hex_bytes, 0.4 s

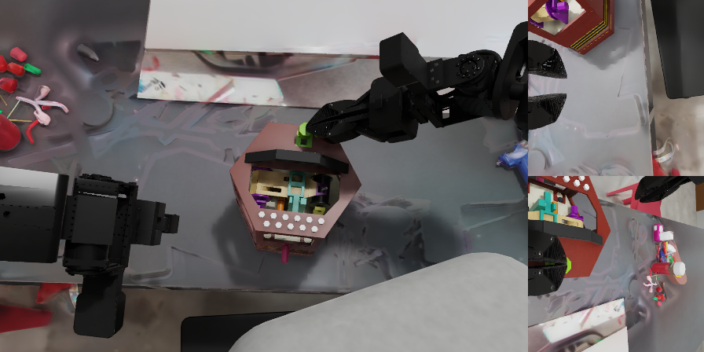R 78 655 296, -76 65 8, 11 1 99, 0. L -165 690 151, 4 98 20, -99 1 12, 18. Camera 914, 0 95 31, 100 0 0

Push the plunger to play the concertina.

8D17FF74E800800800FFF800800800800800800CEB
